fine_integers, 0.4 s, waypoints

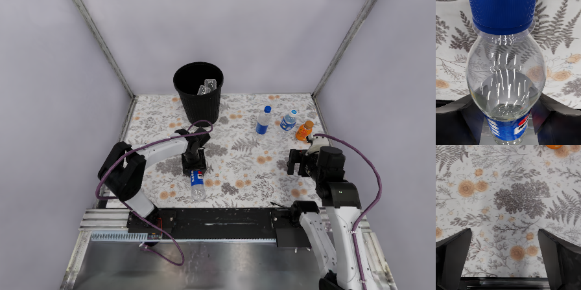R 188 -304 185, 79 1 -61, 1 -100 0, 87. L 195 124 57, 2 -1 -100, 16 -99 1, 51. Camera -123 11 855, 51 1 -86, 0 -100 -1
18796,-30350,18514,-28166,-191,-13766,8650,19480,12395,5660,31228,2480,291,5130

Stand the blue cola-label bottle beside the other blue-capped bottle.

18805,-30423,18473,-28190,-192,-13726,8722,20283,11798,7460,30838,1976,979,2883
